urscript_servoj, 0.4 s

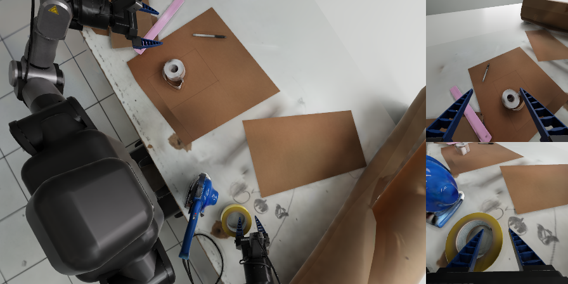R joints 22 -67 -21 -103 65 -69 11, 281 -334 56, 31 66 -68, 90 -43 -1, 57. L joints 16 52 54 -121 -86 -77 -67, 345 412 222, 76 -32 -57, -38 -92 1, 101. Camera 285 -51 933, 4 6 -100, 86 -51 0
servoj([0.3914, -1.1639, -0.3654, -1.8063, 1.1293, -1.2063, 0.1938]) # right
rq_move(112) # right
servoj([0.2775, 0.9102, 0.9459, -2.1067, -1.4937, -1.3489, -1.1625]) # left
rq_move(0) # left

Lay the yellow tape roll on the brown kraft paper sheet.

servoj([0.3535, -1.1492, -0.3010, -1.7920, 1.1587, -1.1784, 0.1837]) # right
rq_move(114) # right
